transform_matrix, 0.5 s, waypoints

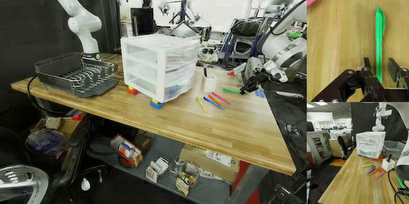R 636 -325 21, 43 25 -87, 64 -76 10, 29. Camera 180 530 445, 74 -39 -54, -46 -89 1
matrix: 0.637 0.637 0.435 0.636 0.594 -0.765 0.249 -0.325 0.491 0.100 -0.865 0.021; gripper: 0.029

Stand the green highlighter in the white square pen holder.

matrix: 0.628 0.633 0.452 0.639 0.602 -0.764 0.234 -0.327 0.493 0.125 -0.861 0.021; gripper: 0.000
